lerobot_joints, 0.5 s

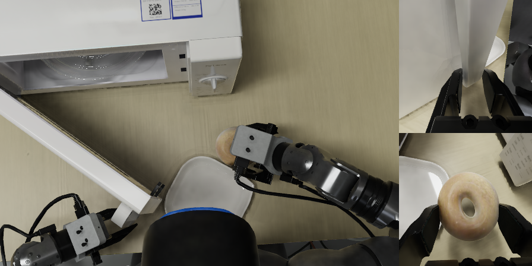R joints -30 -66 37 -39 45 45 15, 215 -76 72, 28 57 -77, 93 -35 8, 63. L joints 46 46 22 -34 -25 -9 -60, 100 129 96, 31 -84 -44, -94 -35 -1, 24. Camera 99 7 959, 16 -1 -99, -6 -100 0
{"right_j1.pos": -29.7, "right_j2.pos": -65.6, "right_j3.pos": 37.1, "right_j4.pos": -38.8, "right_j5.pos": 44.7, "right_j6.pos": 44.5, "right_j7.pos": 15.3, "right_grip.pos": 78, "left_j1.pos": 46.4, "left_j2.pos": 45.8, "left_j3.pos": 21.9, "left_j4.pos": -34.2, "left_j5.pos": -24.5, "left_j6.pos": -8.7, "left_j7.pos": -60.0, "left_grip.pos": 29}

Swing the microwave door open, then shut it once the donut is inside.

{"right_j1.pos": -29.7, "right_j2.pos": -65.6, "right_j3.pos": 37.1, "right_j4.pos": -38.8, "right_j5.pos": 44.7, "right_j6.pos": 44.5, "right_j7.pos": 15.3, "right_grip.pos": 54, "left_j1.pos": 47.3, "left_j2.pos": 50.7, "left_j3.pos": 27.4, "left_j4.pos": -10.7, "left_j5.pos": -34.5, "left_j6.pos": -31.2, "left_j7.pos": -84.2, "left_grip.pos": 0}
